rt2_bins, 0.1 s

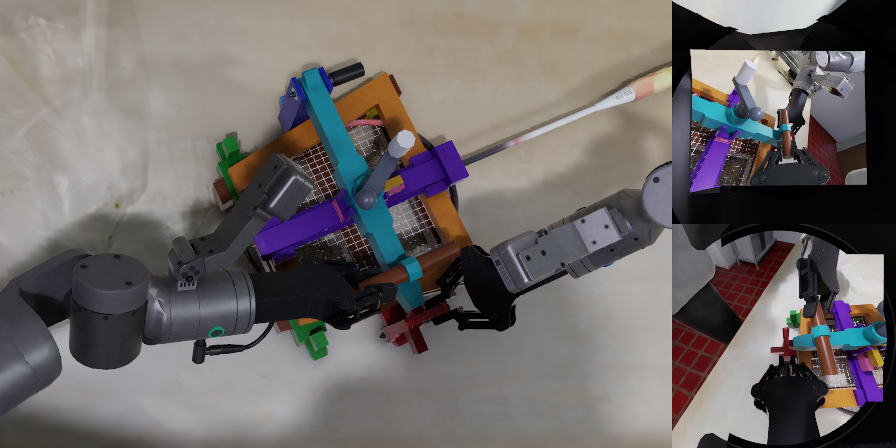R 283 -51 79, -34 69 -64, 90 43 -2, 11. L 298 23 131, 17 -95 -28, -65 -32 69, 17. Camera 178 198 848, 24 -18 -96, 1 -98 18

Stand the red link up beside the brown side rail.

0 129 128 128 126 131 128 255 128 128 128 128 128 128 248
